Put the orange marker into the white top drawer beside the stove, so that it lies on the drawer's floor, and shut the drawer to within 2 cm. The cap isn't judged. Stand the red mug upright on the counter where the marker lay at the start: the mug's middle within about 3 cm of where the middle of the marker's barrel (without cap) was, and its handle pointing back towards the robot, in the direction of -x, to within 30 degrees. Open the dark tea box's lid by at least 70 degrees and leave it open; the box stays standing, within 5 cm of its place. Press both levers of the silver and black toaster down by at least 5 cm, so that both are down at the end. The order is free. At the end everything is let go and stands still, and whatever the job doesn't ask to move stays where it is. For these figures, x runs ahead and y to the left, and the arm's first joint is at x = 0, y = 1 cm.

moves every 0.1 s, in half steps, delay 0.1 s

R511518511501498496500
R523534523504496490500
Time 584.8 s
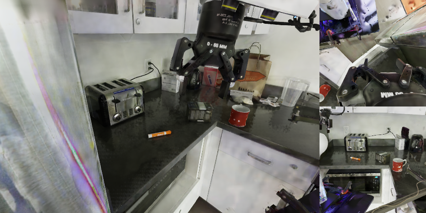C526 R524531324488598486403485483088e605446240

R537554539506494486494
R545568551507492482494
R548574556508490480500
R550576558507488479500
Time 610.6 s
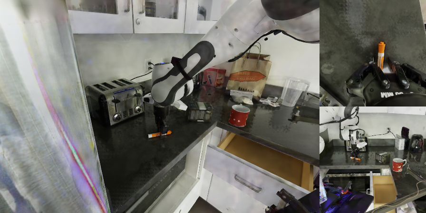C526 R504615407500600500532500405041e572484336

R497494500
R499496499
R500496494
R500498494
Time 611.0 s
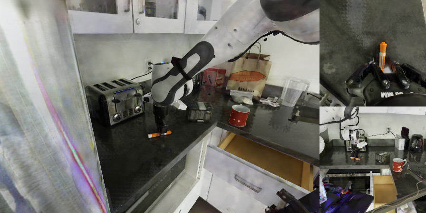C526 R503615408500600500531500405041e572485336

R501498496
R503498494
R504498496
R504498496
R504498496
R504498496
R504498496
R504498496
R504498496
R504498496
R504498496499500499460
R504498496499500499460
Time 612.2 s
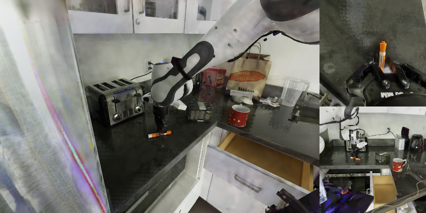C526 R503615408500600500531500405038e572485336

R503498497500498500462
R503498497500498500473
R501498499500498500483
R501498499500498500484
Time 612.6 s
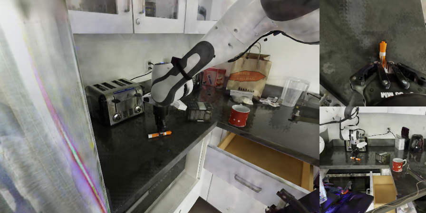C526 R503615407500600500531500405016e572484336

R501498499500498500484
R501498499500498500484
hold
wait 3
R501478501500508500490
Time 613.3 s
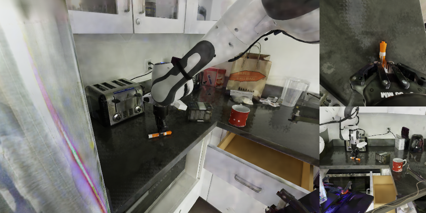C526 R503615407500600500531500405016e572484336

R501456501500516500490
R517432497500532500490
R532414490500544500490
R559426483497550500490
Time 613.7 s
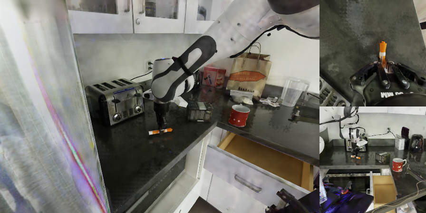C526 R505608408500600501523501403016e574480334

R581444476497550500490
R582466474497544500490
R588484471497542500490
R588494474500542500490
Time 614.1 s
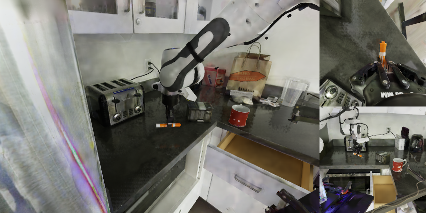C526 R515601407501600499505499400016e578472329

R588498477503542503490
R559498486504532504490
R561496487504532504490
R565494488504536504490
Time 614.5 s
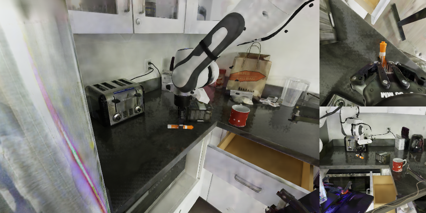C526 R529601403502600498488499401016e583466325

R578496487504540504490
R558494493504532504490
R562494491504532504490
R565494491504534504490
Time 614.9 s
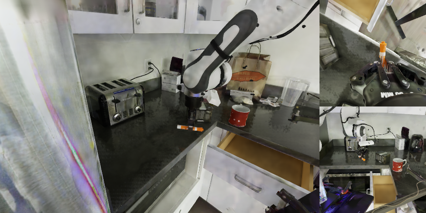C526 R539601401502600498476498403016e586463322

R575494490504538504490
R557494494506532503490
R559494494506532503490
R562494494506536503490
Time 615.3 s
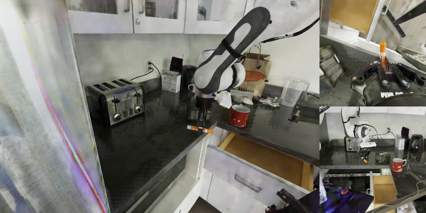C526 R552601399502600498462499408016e589459319

R575494493504540504490
R555494498506532503490
R561492498506532503490
R564492498507534504490
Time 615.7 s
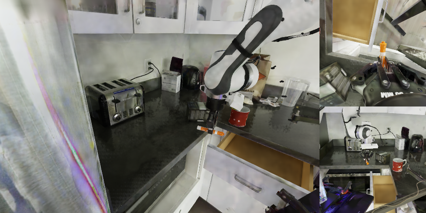C526 R562601397502600497451499413016e592457317

R575492495507538504490
R557494500506530503490
R561494498506532503490
R562494500506534503490
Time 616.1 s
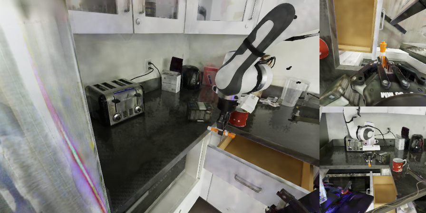C526 R574601394502600497438499421016e595455314

R575494498506540503490
R557494503506532503490
R562492503507532501490
R565492503507534501490
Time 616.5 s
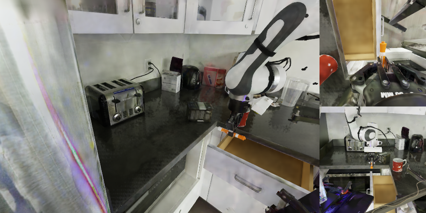C526 R584601392501600497429499430016e597454312

R576494500507538501490
R557494503507530501490
R562496503507532501490
R566496504507536501490
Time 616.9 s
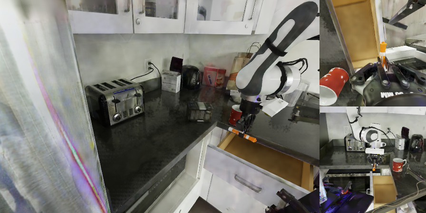C526 R596601390501600497419499441016e599453310

R575498504506540503490
R582512505507544501490
R583526507507548501490
R562528508507542501490
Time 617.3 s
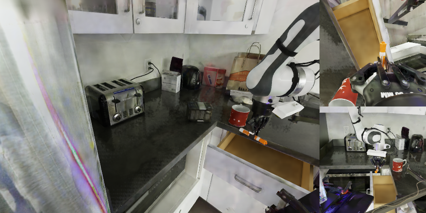C526 R608602388501600497410500456016e602453310

R544552515506542500490
R533574524506544500490
R523580528504540501490
R516594532504538501490
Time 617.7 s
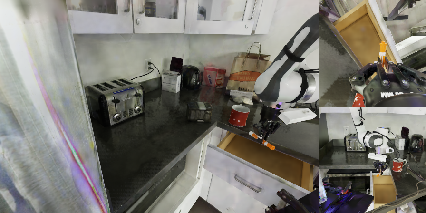C526 R615608386500600498404500473016e605456313

R513602541504538501490
R510610547504540499490
R509588545504532499490
R507592544504526499490
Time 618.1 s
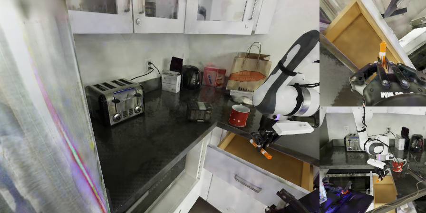C526 R616621386499600498401499489016e606462321

R507596544506522497490
R510606544506520497490
R509590540506516497490
R509596537503512497490
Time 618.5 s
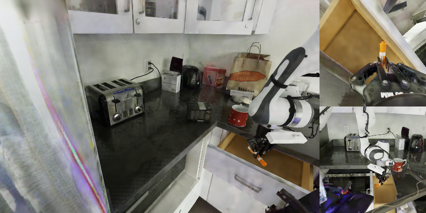C526 R616630387499600498400499495016e607469328

R509594537504510496490
R509592537504508496490
R509582534506508497490
R509576534506506497490
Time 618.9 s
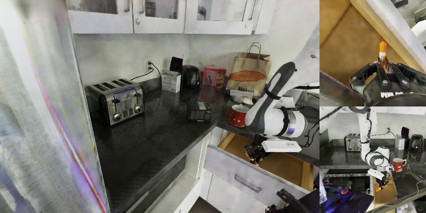C526 R616641387499600498400498497016e608477334

R510566532506506497490
R510558532504506496490
R509552531504506496490
R510540530504506496490
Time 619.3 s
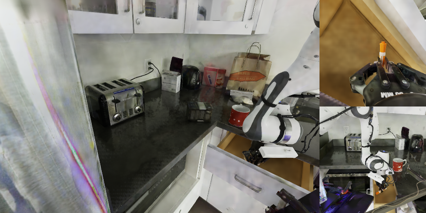C526 R616648388498600498400498497016e609484337

R509538528504506496490
R509536528504506496490
R510538527504506496490
R509540525504506496490
